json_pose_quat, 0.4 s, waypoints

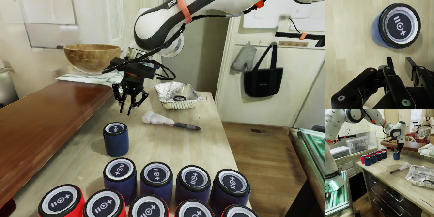R 740 169 135, 11 32 -94, 93 31 22, 22. Camera 372 624 440, 38 -80 -45, -89 -45 4
{"arm": {"position": [0.740, 0.169, 0.135], "rotation": [0.045, -0.563, -0.809, -0.165], "gripper": 0.022}}

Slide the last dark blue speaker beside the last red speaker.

{"arm": {"position": [0.748, 0.179, 0.022], "rotation": [0.045, -0.596, -0.780, -0.185]}}
